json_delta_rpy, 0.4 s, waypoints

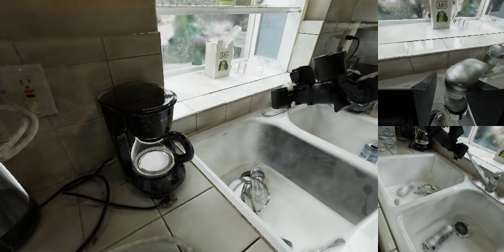R 663 29 150, 89 -22 -40, -23 -97 2, 35. Camera 332 633 411, 71 -46 -54, -55 -84 0

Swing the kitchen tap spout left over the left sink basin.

{"arm": {"position": {"x": -10.0, "y": -0.7, "z": -2.0}, "rotation": {"roll": 0.5, "pitch": 0.1, "yaw": 0.1}, "grip": 0.83}}
